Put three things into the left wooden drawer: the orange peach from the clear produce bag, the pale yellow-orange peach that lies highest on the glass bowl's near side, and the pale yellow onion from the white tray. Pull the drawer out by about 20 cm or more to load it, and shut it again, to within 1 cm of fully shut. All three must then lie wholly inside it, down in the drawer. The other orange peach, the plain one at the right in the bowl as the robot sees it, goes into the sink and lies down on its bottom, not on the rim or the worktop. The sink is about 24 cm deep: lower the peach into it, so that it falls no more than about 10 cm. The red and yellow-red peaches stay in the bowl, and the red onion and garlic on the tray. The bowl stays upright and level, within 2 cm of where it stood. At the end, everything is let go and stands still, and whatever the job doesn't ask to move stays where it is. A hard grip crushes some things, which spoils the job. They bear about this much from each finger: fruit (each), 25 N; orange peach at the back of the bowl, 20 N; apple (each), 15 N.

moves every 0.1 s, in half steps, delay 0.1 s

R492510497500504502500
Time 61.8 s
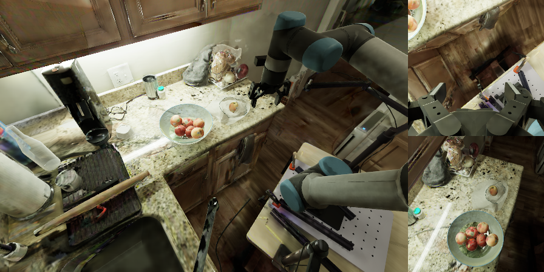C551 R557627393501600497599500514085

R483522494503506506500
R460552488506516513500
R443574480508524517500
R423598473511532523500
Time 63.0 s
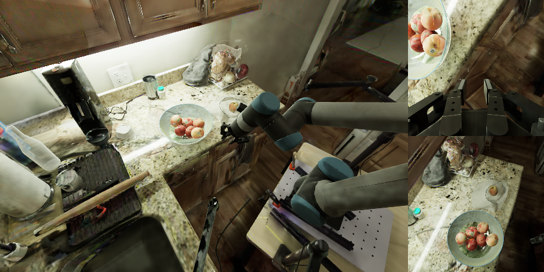C551 R521670383467591525586540467023

R421612469512538527500
R421614471514536526500
R421614471514536526500
R424618475514534526500
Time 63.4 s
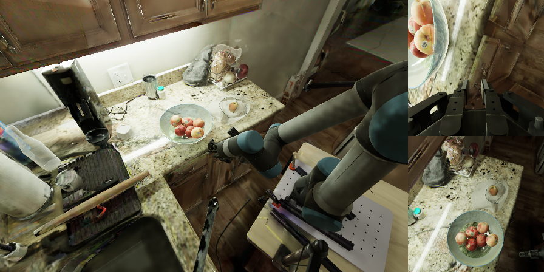C551 R506690378460581542567557453019

R424618478512534527500
R429624484514530524500
R430626488514528524500
R443624496515520520500
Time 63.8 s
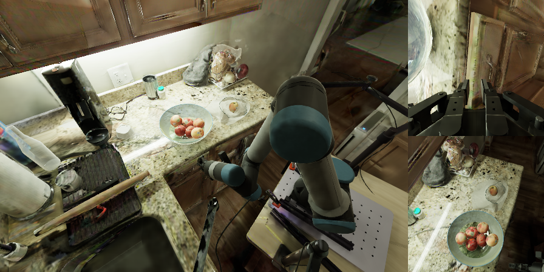C551 R492711375457570557546572447019

R452618503515516518500
R473586506512508510500
R485562506507504507500
R498528502
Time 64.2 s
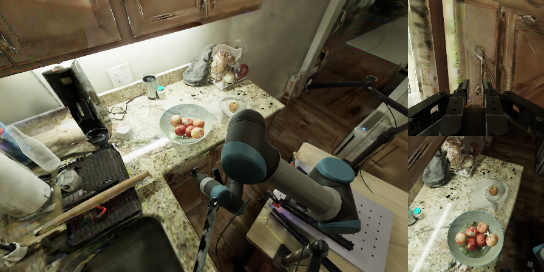C551 R484730375456560567533580450019

R500514500
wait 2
R499510506
R495518511
R487534524
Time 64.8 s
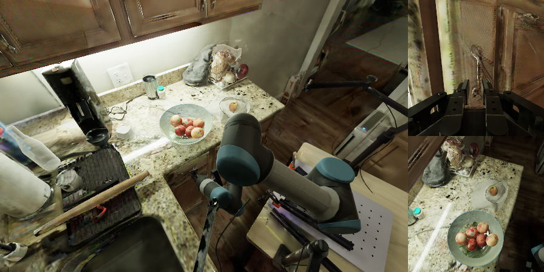C551 R483733376455559567532581451019

R482544531
R481546535
R482538533
R488526526
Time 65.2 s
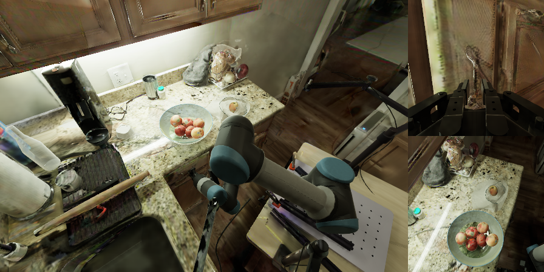C551 R479740382455559567532581451019

R491520520
R497514510
R499510506
R500506502500500498493
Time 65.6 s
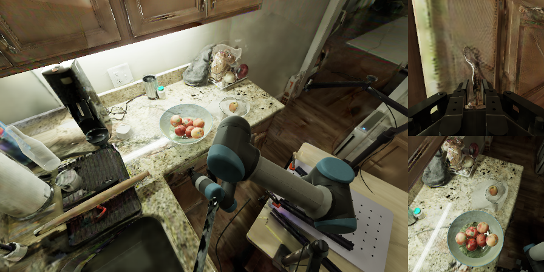C551 R478743385455559568532581451019

R500504502500500498493
R502504500500500498493
hold
hold
